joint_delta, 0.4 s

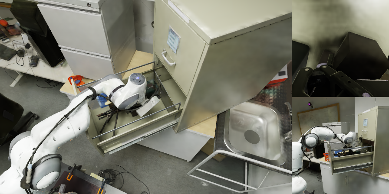R joints -1 15 -20 -94 14 111 -92, 621 -184 196, 10 12 -99, -91 41 -4, 87. Camera 168 -448 1099, 51 22 -83, 39 -92 -1

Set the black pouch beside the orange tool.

R502487504478496521502440
